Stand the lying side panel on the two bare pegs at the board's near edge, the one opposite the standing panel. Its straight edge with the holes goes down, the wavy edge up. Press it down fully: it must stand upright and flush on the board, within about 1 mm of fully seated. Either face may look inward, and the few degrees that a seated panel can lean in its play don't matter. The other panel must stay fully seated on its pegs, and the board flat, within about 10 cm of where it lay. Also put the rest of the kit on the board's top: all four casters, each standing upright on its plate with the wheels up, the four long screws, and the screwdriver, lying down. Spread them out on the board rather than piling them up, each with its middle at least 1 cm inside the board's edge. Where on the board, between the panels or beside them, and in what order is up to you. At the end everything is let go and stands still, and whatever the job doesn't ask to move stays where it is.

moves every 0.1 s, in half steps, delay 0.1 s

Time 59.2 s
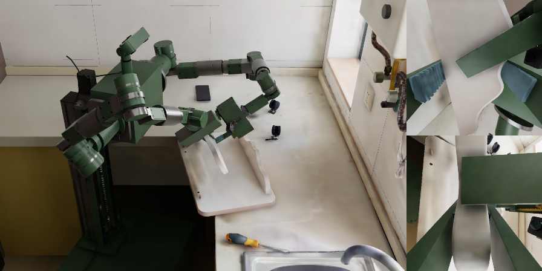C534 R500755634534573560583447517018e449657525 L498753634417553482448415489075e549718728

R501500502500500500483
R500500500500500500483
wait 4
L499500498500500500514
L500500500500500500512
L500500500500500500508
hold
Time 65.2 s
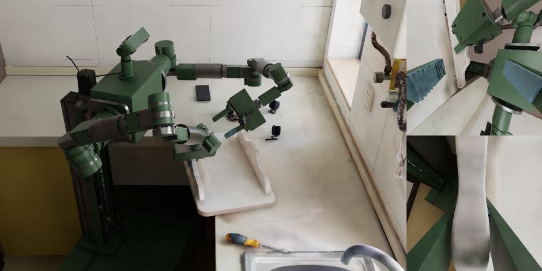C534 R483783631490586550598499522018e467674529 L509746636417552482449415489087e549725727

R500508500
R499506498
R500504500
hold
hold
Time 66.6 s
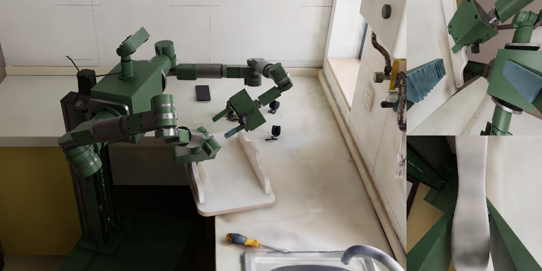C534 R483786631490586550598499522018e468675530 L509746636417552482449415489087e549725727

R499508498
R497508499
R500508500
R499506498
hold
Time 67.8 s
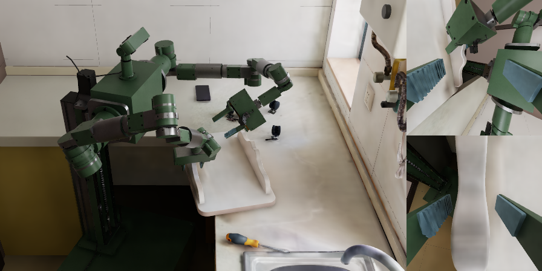C534 R483787630490586549598499521068e468675531 L509746636417552482449415489087e549725727

R500484500
R500480500
R500478500
R502480499
R500482500
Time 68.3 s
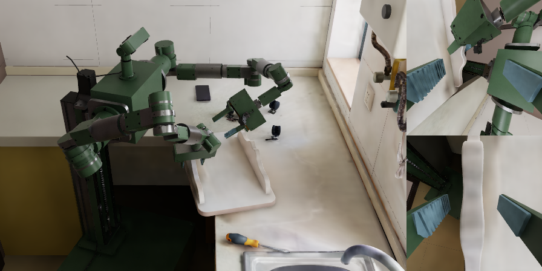C534 R483783630490587549598499522072e467673530 L509746636417552482449415489087e549725727

R500490500
Re502506493
Re502508493
hold
hold
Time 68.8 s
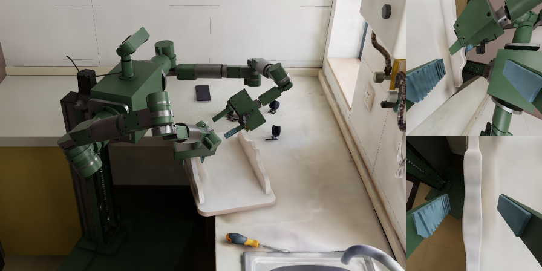C534 R483781630490587549598499521072e465672529 L509746636417552482449415489087e549725727

hold
R508480497e492488501
R523424494496504499500e466458499
R532356496496506499500e437426500
R522306501499504498500e412410502
R495290504e402412503
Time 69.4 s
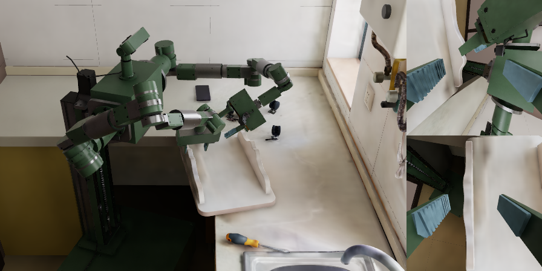C534 R486760630490588547598501519072e457663529 L509746636417552482449415489087e549725727

R473310507504498499500e411428505
R471376508e440456503
R486450503e478484503
R497492499
hold
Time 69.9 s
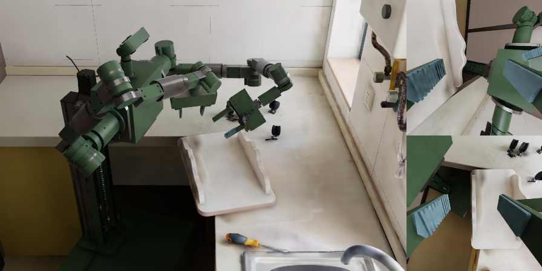C534 R482727631491587549598499520072e441650530 L509746636417552482449415489087e549725727

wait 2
R503502497500498500500e504504499
R515506489499494496500e507508496
R530514477499490492500e512512492
R545524464497486486500e513516487
R555532450494484483500e517522482
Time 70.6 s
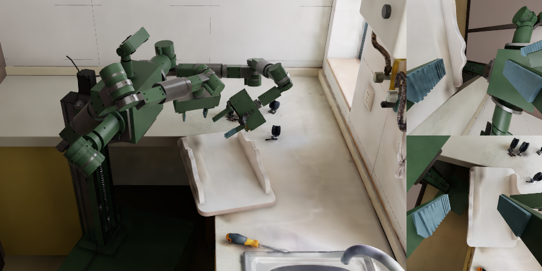C534 R487729628492587548596495526072e443652528 L509746636417552482449415489087e549725727

R564540440494480481500e520526478
R571548430493478479500e521530476
R575558416489476480500e523534473
R576564405487472481500e523538473
R573572397485470482500e523540473
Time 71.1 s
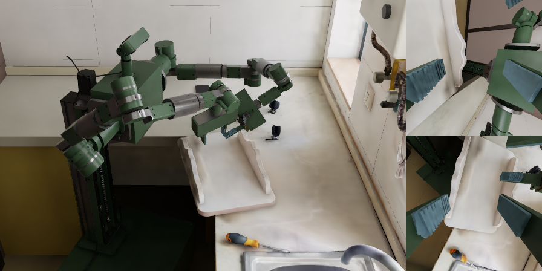C534 R505742609499592540586480547072e448659522 L509746636417552482449415489087e549725727

R569576390482470483500e522542471
R560582383480470484500e520544470
R552584379479468488500e518544471
R545584377478468491500e516544473
R535582379479468494500e515542476
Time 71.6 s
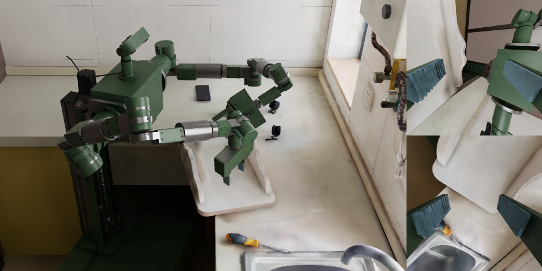C534 R522762579504597524563479574072e454670515 L509746636417552482449415489087e549725727

R524578382480470496500e513540477
R516572391480472498500e510538480
R511564401482474502500e511534482
R507556413484478503500e510530486
R502544430486482503500e506524487
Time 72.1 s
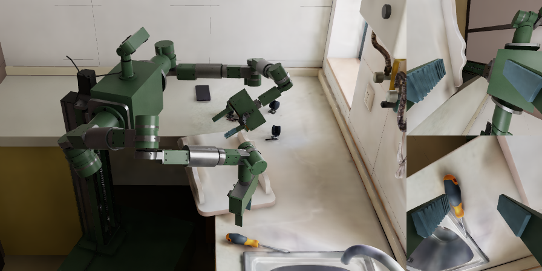C534 R528781550502600506540493592072e457679510 L509746636417552482449415489087e549725727

R497532448491488503500e503518491
R499518471494494502500e503510495
R499508490e501504497
hold
hold
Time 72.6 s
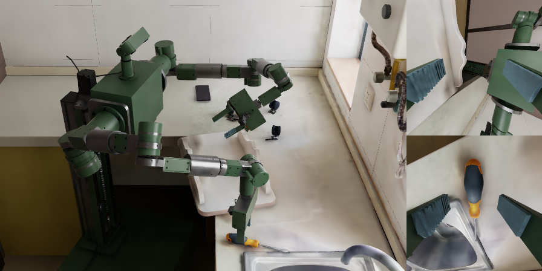C534 R527787541500600500533500594072e457683508 L509746636417552482449415489087e549724727

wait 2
L503504508501500497500e502498506
L514510529499502490500e504492526
L529520556498502482500e508486554
L544530582497502473500e508484582
L553536609497504467500e507480603
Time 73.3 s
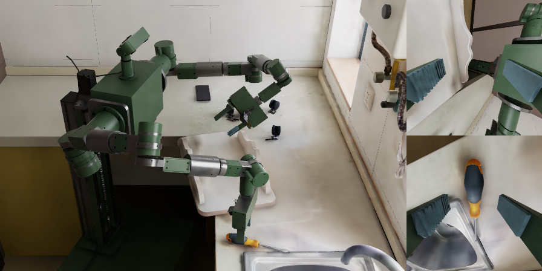C534 R527787540500600500533500594072e457683508 L513749644422560483440420491087e550723736

L558540630498506463500e499478623
L560544647501506458500e489478639
L556546661502506455500e478480649
L548546669502508455500e464482656
L539546673502510457500e449488656
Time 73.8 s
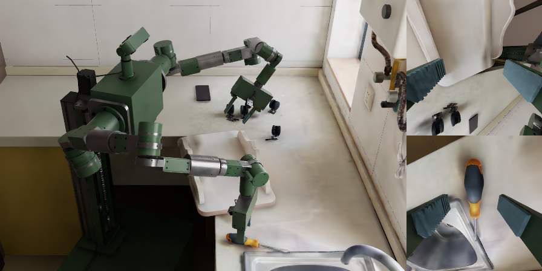C534 R527787540500600500533500594072e457683508 L527761681449585487415448496087e547718769

L528544670505510458500e435496653
L515540664506510460500e426502643
L502538651505510465500e417508631
L490536634506510468500e414514615
L483532613506510473500e417518598
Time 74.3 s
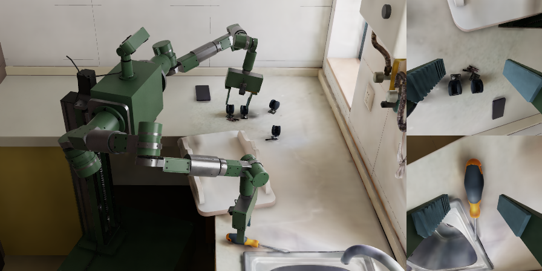C534 R527787540500600500533500594072e457683508 L531772724481598495402482505087e530718806

L481526593504510475500e423520579
L480522572504508480500e434518562
L483516550504504486500e451514542
L491510528502502493500e472510522
L497504509e488504508
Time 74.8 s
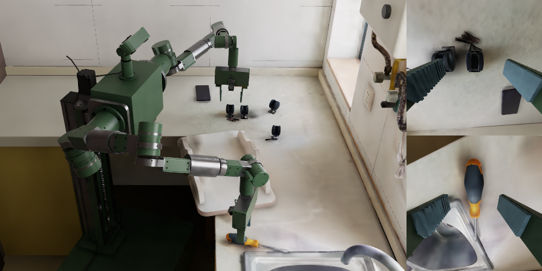C534 R527787540500600500533500594072e457683508 L526778744499600500401499512087e513722823

hold
hold
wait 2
R500504500500498500495
R500508500500496500495
R501512502500496500492
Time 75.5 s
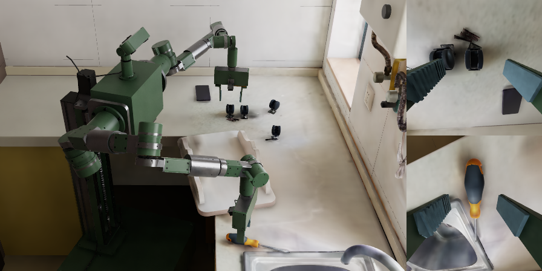C534 R527787540500600500532500595069e458683508 L526779744500600500401500512087e512722824

R503512501500496500493
R501516502500496500495
R500520500
R500520500
R500520500
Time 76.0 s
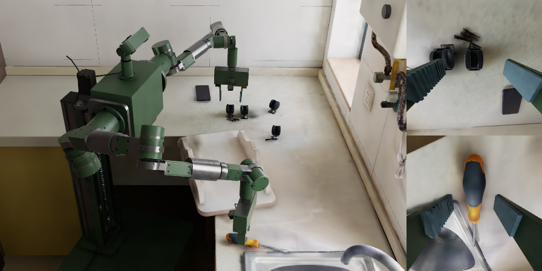C534 R528791541500600500530500596061e459685508 L526779744500600500401500512086e512722824

R500518500
R500510500
R501510502
R500512500
R498512501
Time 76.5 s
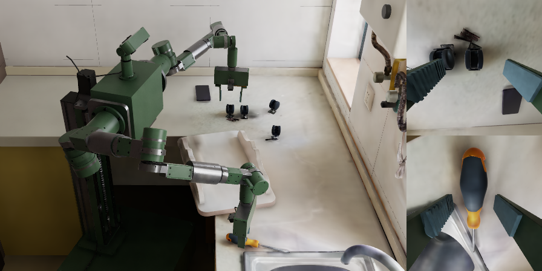C534 R528795541500600500529500596061e459687508 L526779744500600500401500512086e512722824

R500510500
R500506500500500500460
R500502500500500500460
R500500500500500500460
R500500500500500500470
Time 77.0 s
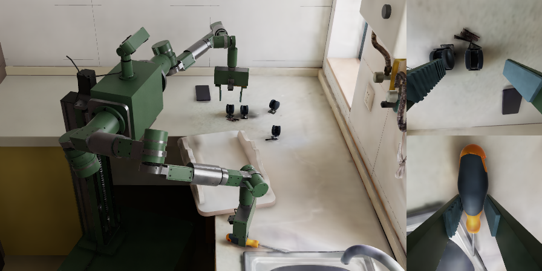C534 R528796541500600500529500596032e460688507 L526779744500600500401500512086e512722824

R500500500500500500470
R500500500500500500470
R500490500
R500480500
R500476500
R501476502
R500486500
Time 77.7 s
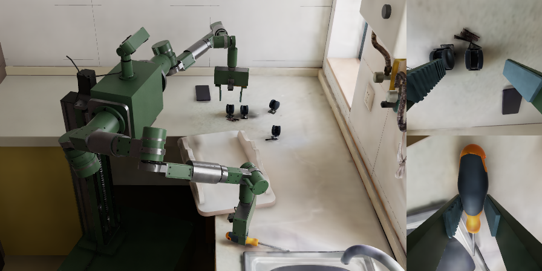C534 R527793540500600499529501596032e459687508 L526779744500600500401500512086e512722824

R500496500
hold
hold
R503488535502498499490e508488516
R502466620505496496490e524458559
R486446709504492494490e538422612
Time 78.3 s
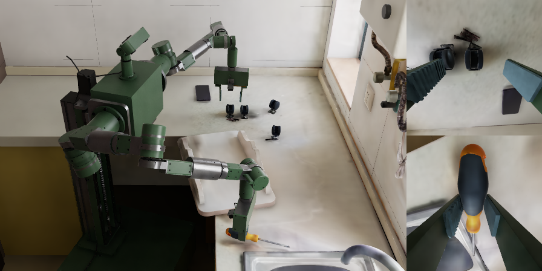C534 R527790546501600501529499596032e460683512 L526779744500600500401500512086e512722824

R450446749501492497490e536404652
R415464731499494503490e521404668
R404486673495498504490e504422651
R431500597492500503490e498454600
R472502535e499484540
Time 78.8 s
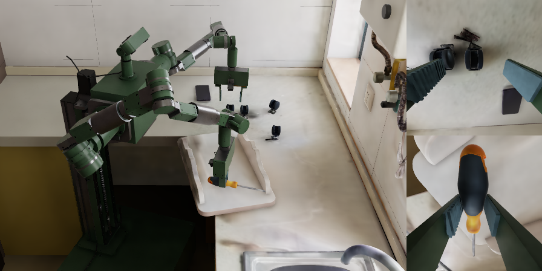C534 R511781600500600501526499597032e466663545 L526779744500600500401500512086e512722824

R496500506
hold
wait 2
R502506499
R502514499
R502518499
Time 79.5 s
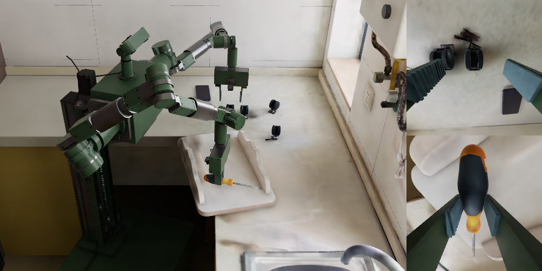C534 R509782602500600500526500597032e466662550 L526779744500600500401500512086e512722824

R502520499
R502520499
R500520500
R502520499
R502520499
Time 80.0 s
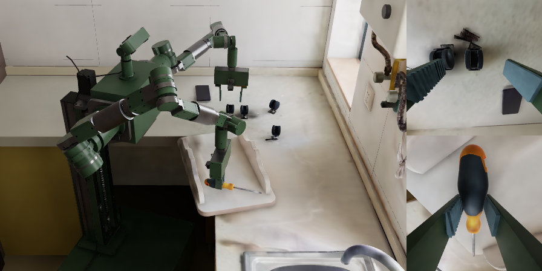C534 R510787602500600500526500597032e468664550 L526779744500600500401500512086e512722824

R502518499
R500516500
R500510500500500500518
R501504502500500500518
R501500502500500500513
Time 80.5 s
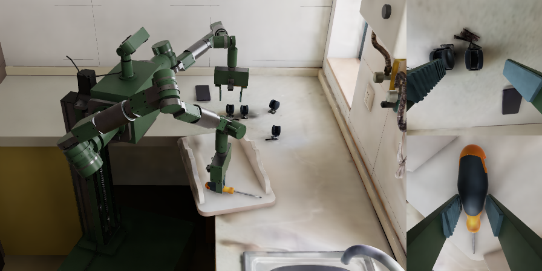C534 R510791602500600500526500597042e470666551 L526779744500600500401500512086e512722824

hold
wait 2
R500490500
R500480500
R500474500500500500510
R500472500500500500510
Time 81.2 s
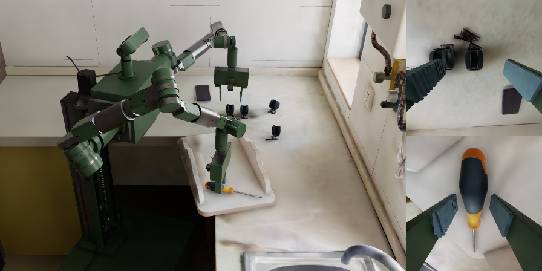C534 R510789602500600499526501597052e469665551 L526779744500600500401500512086e512722824

R502472499
R502472499
R500472500
R500474500
R500486500
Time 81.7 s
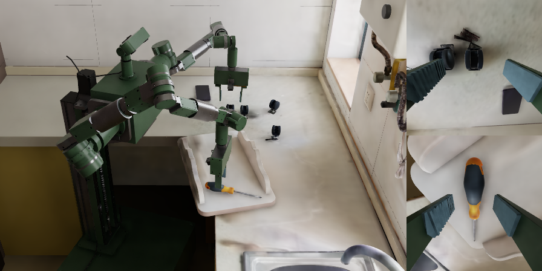C534 R510782602500600499526501597059e466662550 L526779744500600500401500512086e512722824

R500496500
hold
hold
R496486476500506500500e485490482
R482454420498516501500e447468444
R462420367497528499500e403446406
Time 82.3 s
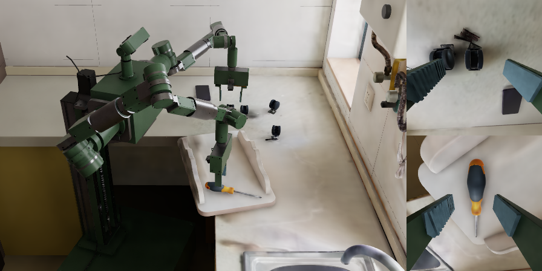C534 R509778598500600499529500596059e461660546 L526779744500600500401500512086e512722824

R440408351499534498500e373444391
R431420377504530499500e372458402
R449450424504520499500e411478435
R480480471502508499500e462492475
R496496495
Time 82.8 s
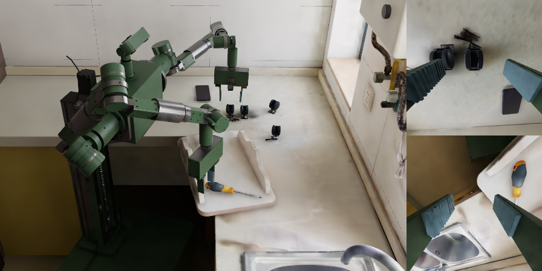C534 R496761569500600500550500587059e437650525 L526779744500600500401500512086e512722824

hold
hold
hold
L500504500500500500492
L501510502500498500492
L499514503500498500488
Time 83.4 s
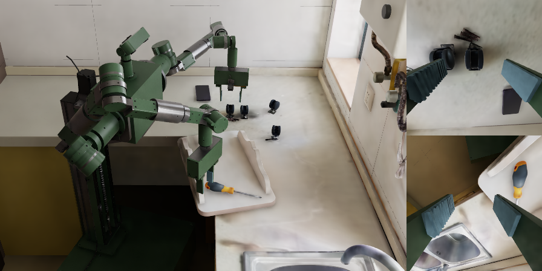C534 R495760569500600500550500586059e436649525 L526779744500600500401500512081e512722824

L499514503500498500490
L499514503500498500488
L499514503500498500490
L501514502500498500489
L501514502500498500492
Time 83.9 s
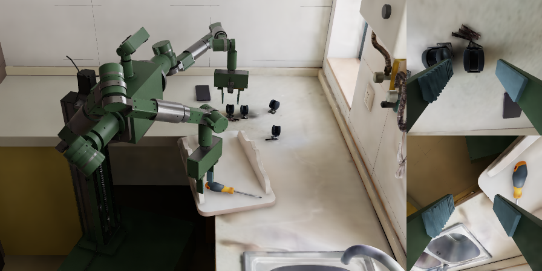C534 R495760569500600500550500586059e436649525 L526783745500600500401500511061e511724825

L499520503
L498526501
L500528500
L500528500e498522501
L500526500e498522501
